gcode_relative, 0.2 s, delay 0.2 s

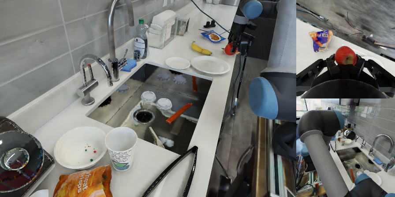R 317 -605 81, 1 0 -100, -42 91 0, 69. Camera 292 603 512, 33 -72 -61, -89 -46 5

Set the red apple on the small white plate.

G91 G1 X19.0 Y10.7 Z0.0 A0.0 B0.0 C5.9 S58.5
